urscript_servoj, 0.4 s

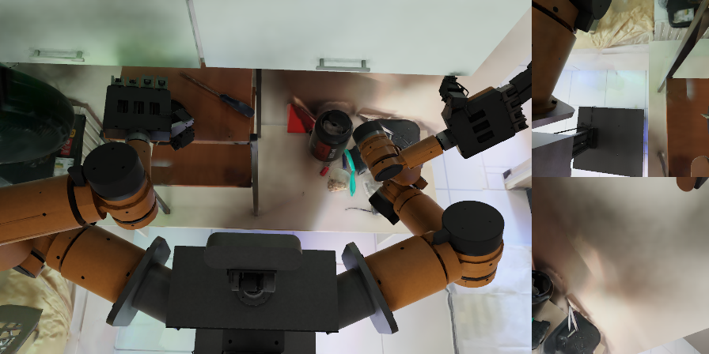R joints 151 -92 57 105 -107 -101 -124, 427 -520 750, 92 1 -38, 0 100 1, 150, tips -94 -46 167, -184 -207 115, -160 -231 111, -38 -91 43, -19 -109 35. L joints 101 -89 -141 -80 84 -83 104, 279 231 705, -11 1 -99, 70 71 -7, 123, tips -96 56 162, -158 186 138, -133 207 136, -37 91 42, -19 109 35. Camera -149 -13 1515, 36 -1 -93, 3 -100 2
servoj([2.6346, -1.5994, 0.9864, 1.8385, -1.8738, -1.7621, -2.1664]) # right
rq_move(0) # right
set_thumb([-0.094, -0.046, 0.167]) # right
set_index([-0.184, -0.207, 0.115]) # right
set_middle([-0.160, -0.231, 0.111]) # right
set_ring([-0.038, -0.091, 0.043]) # right
set_little([-0.019, -0.109, 0.035]) # right
servoj([1.7677, -1.5508, -2.4598, -1.3964, 1.4713, -1.4569, 1.8137]) # left
rq_move(48) # left
set_thumb([-0.096, 0.056, 0.162]) # left
set_index([-0.158, 0.186, 0.138]) # left
set_middle([-0.133, 0.207, 0.136]) # left
set_ring([-0.037, 0.091, 0.042]) # left
set_little([-0.019, 0.109, 0.035]) # left

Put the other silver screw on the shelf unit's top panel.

set_index([-0.183, -0.206, 0.116]) # right
set_middle([-0.160, -0.230, 0.112]) # right
set_ring([-0.038, -0.091, 0.042]) # right
set_little([-0.019, -0.109, 0.034]) # right
rq_move(73) # left
set_thumb([-0.091, 0.057, 0.161]) # left
set_index([-0.150, 0.178, 0.143]) # left
set_middle([-0.121, 0.194, 0.144]) # left
set_ring([-0.037, 0.091, 0.043]) # left
set_little([-0.019, 0.109, 0.034]) # left
